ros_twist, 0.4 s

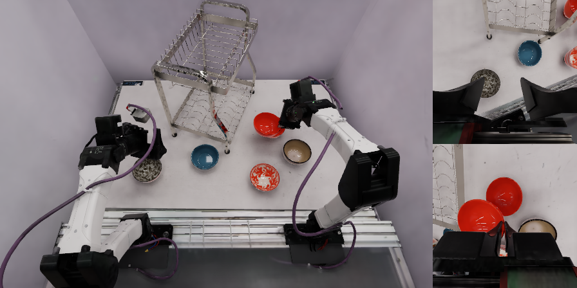R 393 -221 137, 57 8 -82, -19 -96 -22, 5. L 263 261 196, 66 -34 -67, -32 -93 16, 85. Camera -123 24 856, 51 2 -86, 0 -100 -3

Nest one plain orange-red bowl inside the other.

right_twist: {linear: {x: 0.058, y: -0.058, z: -0.028}, angular: {x: -0.03, y: 0.03, z: -0.30}}
right_gripper: {position: 0.000}
left_twist: {linear: {x: 0.000, y: 0.000, z: 0.000}, angular: {x: 0.00, y: 0.00, z: 0.00}}
left_gripper: {position: 0.085}
